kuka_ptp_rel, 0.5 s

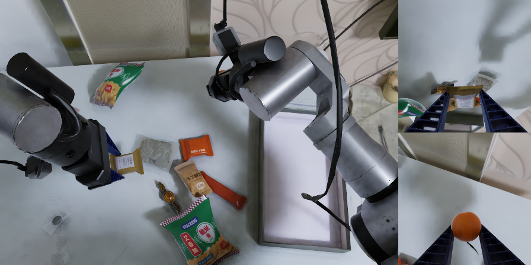R joints -64 -23 30 -69 -36 69 -74, 601 -59 63, 57 25 -78, 39 -92 0, 39. L joints -79 70 -73 -94 104 65 -48, 415 173 79, 3 -26 -97, 99 14 0, 49. Camera 155 34 768, 42 -4 -91, -8 -100 0

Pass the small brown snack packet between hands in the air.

R: PTP_REL {A1 1.79, A2 -1.47, A3 -2.32, A4 4.30, A5 15.62, A6 0.89, A7 22.62}
R: GRIP(34.6)
L: PTP_REL {A1 -5.85, A2 -14.11, A3 3.44, A4 -0.97, A5 -4.76, A6 5.35, A7 -11.29}
L: GRIP(45.4)
